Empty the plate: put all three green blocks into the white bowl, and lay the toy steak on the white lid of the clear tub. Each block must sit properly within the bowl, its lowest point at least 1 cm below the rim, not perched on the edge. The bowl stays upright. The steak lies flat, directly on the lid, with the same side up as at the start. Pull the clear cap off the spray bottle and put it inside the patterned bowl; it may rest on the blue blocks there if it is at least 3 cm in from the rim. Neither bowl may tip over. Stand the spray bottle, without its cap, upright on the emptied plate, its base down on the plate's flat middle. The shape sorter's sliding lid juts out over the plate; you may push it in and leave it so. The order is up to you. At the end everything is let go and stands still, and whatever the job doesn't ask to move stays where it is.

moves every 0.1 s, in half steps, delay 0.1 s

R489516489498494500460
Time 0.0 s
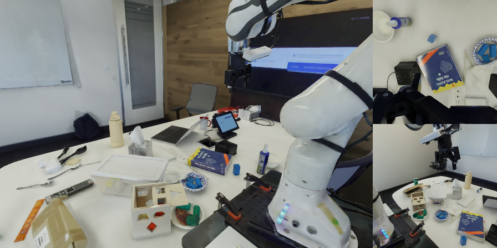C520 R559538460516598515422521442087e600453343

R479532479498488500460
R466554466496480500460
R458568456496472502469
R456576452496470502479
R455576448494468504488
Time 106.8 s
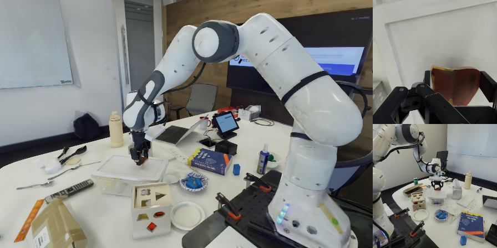C520 R449627453505600502466503406065e523490397

hold
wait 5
R502510498
R502518498
R502524500
R500524500
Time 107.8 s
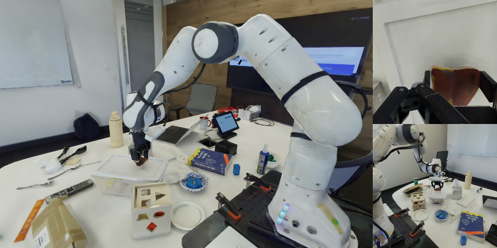C520 R450629453505600501466503406065e523491398

R496524502
R492522504
R490518504
R490516506
R490514506
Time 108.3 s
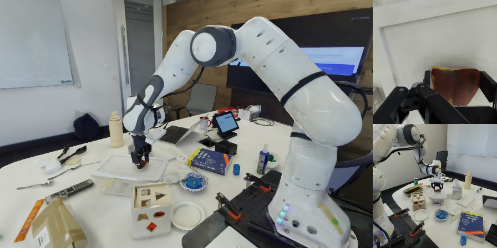C520 R450632452506600500466502406065e522493398

R490512506
R490510506
R490510506
R490508506
R490506506502502506514
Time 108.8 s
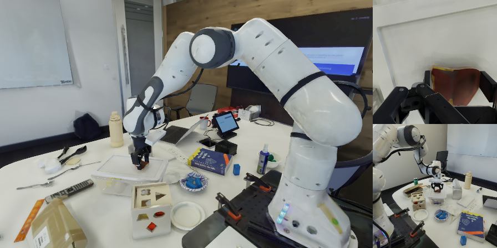C520 R450633452506600500466502406065e522494398

R490506506502502506514
R490504506502500506514
R494504506502500504509
R496504504
hold
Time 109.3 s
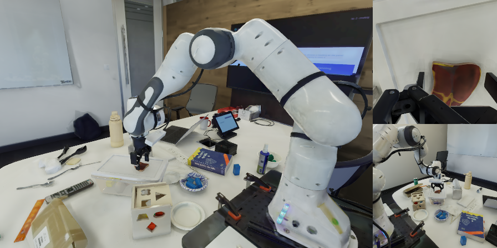C520 R449634453505600501465502406079e522494399

hold
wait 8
R504474500
R506450500
R512422501
R522402501500502500500
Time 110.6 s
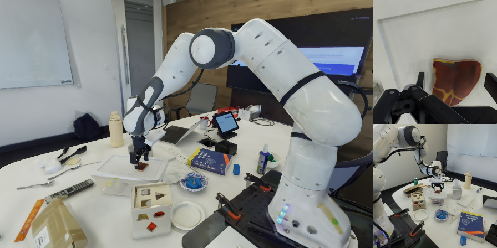C520 R448632454503600502465503406079e522493398

R554400499498502496469
R582408500498502494469
R608432501498502494472
R622452502498502494482
R628468502498502494492
